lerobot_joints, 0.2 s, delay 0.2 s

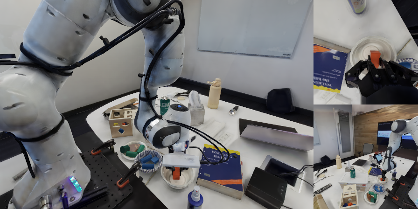R joints -25 41 -2 -143 -15 185 -53, 377 -166 49, 1 0 -100, -65 76 -1, 31. Camera -20 -459 646, 62 64 -45, 71 -70 -2
{"j1.pos": -25.5, "j2.pos": 41.2, "j3.pos": -1.9, "j4.pos": -142.9, "j5.pos": -15.0, "j6.pos": 184.9, "j7.pos": -53.2, "grip.pos": 35}

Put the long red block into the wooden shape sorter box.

{"j1.pos": -31.3, "j2.pos": 16.1, "j3.pos": 9.9, "j4.pos": -154.3, "j5.pos": -10.0, "j6.pos": 169.5, "j7.pos": -50.2, "grip.pos": 0}
